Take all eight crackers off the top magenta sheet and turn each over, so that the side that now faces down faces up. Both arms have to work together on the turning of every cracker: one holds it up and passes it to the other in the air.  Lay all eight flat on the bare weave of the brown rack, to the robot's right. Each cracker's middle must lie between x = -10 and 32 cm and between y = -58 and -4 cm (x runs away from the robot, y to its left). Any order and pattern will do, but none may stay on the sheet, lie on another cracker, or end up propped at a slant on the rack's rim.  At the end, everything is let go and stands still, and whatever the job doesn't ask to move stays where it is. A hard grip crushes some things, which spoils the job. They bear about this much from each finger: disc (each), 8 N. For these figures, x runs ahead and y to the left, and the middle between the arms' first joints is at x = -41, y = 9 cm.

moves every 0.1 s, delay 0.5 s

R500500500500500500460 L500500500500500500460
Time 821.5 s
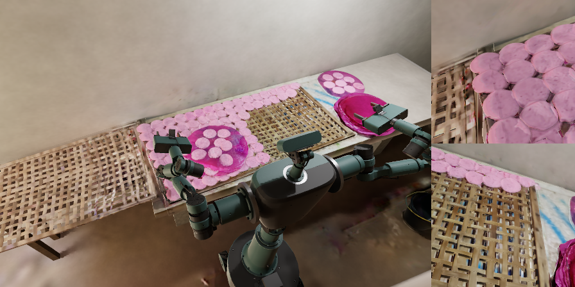C549 R676695472466531589584469543086e754723408 L448713450468535588593532521086e445748419

R501501501500500500460 L499502500500500499460
R501501501500500500473 L499502500500500499474
R500501500500500500491 L499502500499499500492
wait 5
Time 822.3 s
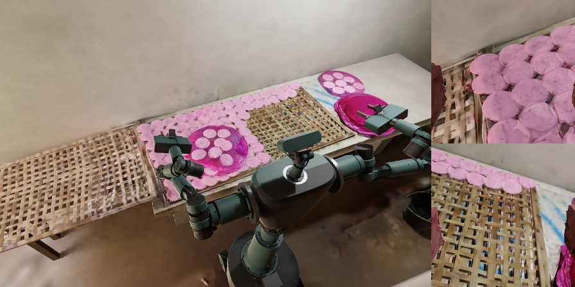C549 R676695472465531589584469544047e754723408 L448713450469535588593532521048e445748419

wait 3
R500500500500500500534 L500500500500500500537
R500500500500500500534 L500500500500500500537
R500500500500500500520 L500500500500500500522
hold
hold
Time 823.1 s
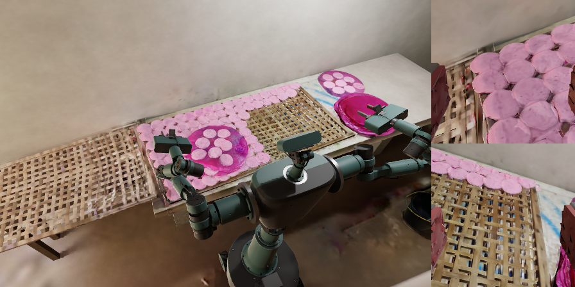C549 R676695472465531589584469544045e754723408 L448713450468535588593532521046e445748419

hold
hold
hold
hold
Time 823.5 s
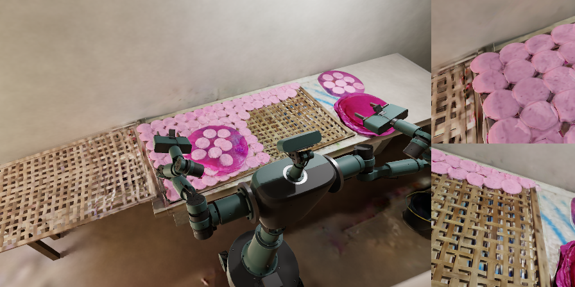C549 R676695472465531589584469544079e754723408 L448713450468535588593532521083e445748419

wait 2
L505499504499501499500e503498502
L517499516496504496500e510493509
L533498528492507493500e519486515
L549498535487509490500e527478520
L561498535484511488500e532472522
L568497530482512488500e535470520
L570498521481513489500e536470517
L565498511482512490500e533473513
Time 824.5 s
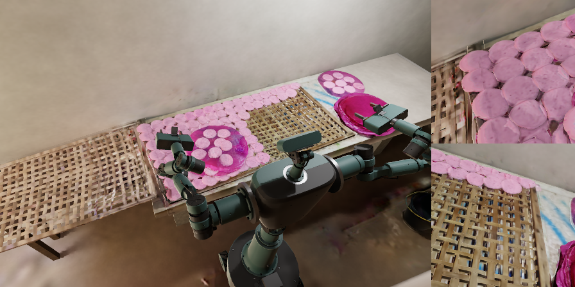C549 R676695472465531589584469544079e754723408 L455713456475543587595528514083e450744422

L553497503486509492500e527478509
L533498500491506496500e517487505
L513499500497503499500e506495502
L502499500
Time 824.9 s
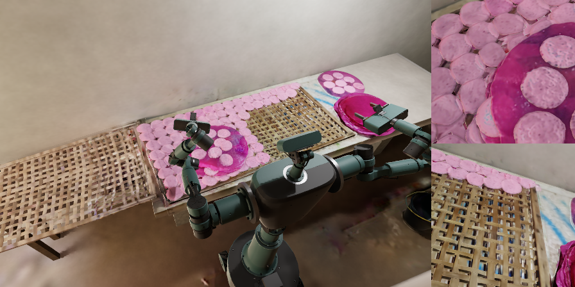C549 R676695472465531589584469544079e754723408 L480713468496565576599513495083e461735430

hold
hold
hold
L500506503498500500500e495501499
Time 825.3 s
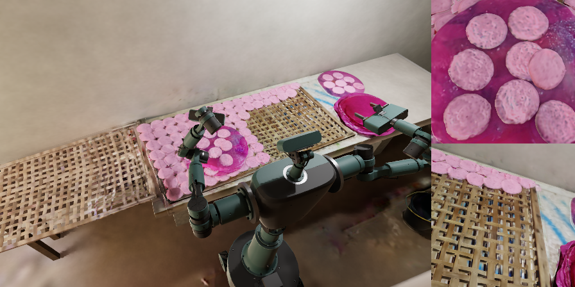C549 R676695472465531589584469544079e754723408 L499712470511577562598501482083e471727433

L498523510491499502500e482504496
L494547517483497504500e466507491
L487571517476494503500e455510485
L476589510471490500500e450511479
L466598501469485497500e449511475
L463592491472482495500e455509474
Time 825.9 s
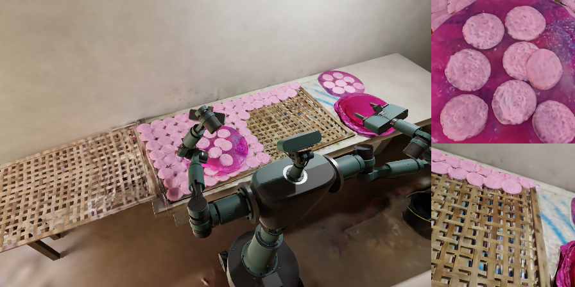C549 R676695472465531589584469544079e754723408 L499715471510579560598501482083e468727432

L466574486478482495500e465506477
L476545489487488497500e479503485
L490517495495496499500e493501495
L498503499
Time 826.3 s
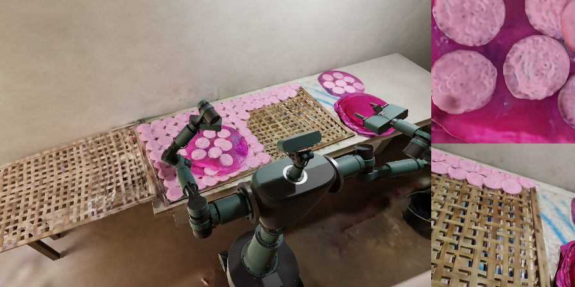C549 R676695472465531589584469544079e754723408 L492747477504596527600498493083e451731426

hold
hold
hold
L501509501e500503499
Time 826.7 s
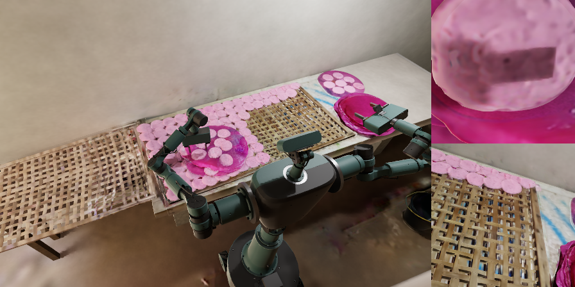C549 R676695472465531589584469544079e754723408 L479774472507600501598493516083e438733418

L502526502501500501500e497510496
L503529501e496511496
L501515500e498506498
L500503500
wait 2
